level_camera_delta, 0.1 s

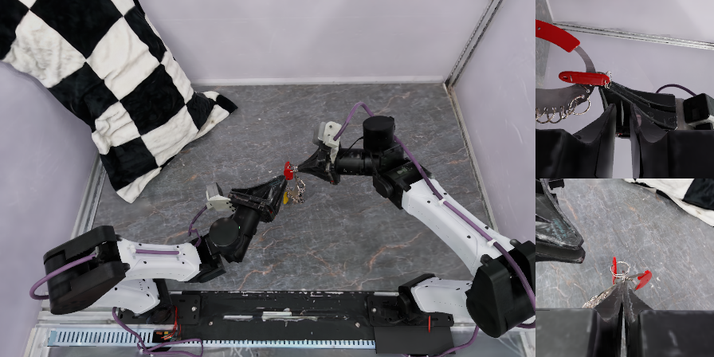R 58 726 437, -94 27 22, 20 -12 97, 1. L 4 724 400, 38 -6 92, -20 -98 1, 12. Camera 963, -3 87 49, 100 3 0

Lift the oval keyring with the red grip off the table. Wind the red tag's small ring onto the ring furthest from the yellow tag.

R500486520509524503499 L503499517492486502499
